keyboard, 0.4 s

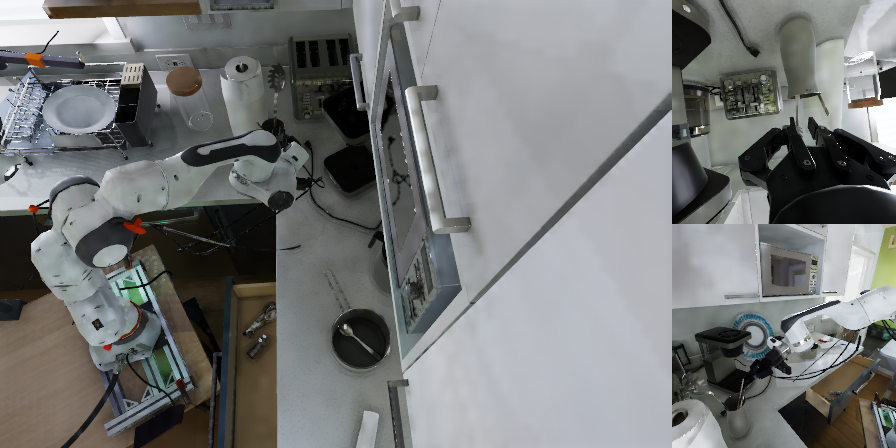R -169 1098 892, -11 34 93, -99 -15 -6, 29. Camera 1315, 1 89 46, 100 -1 0

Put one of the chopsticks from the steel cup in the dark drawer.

> d1 f6 w13
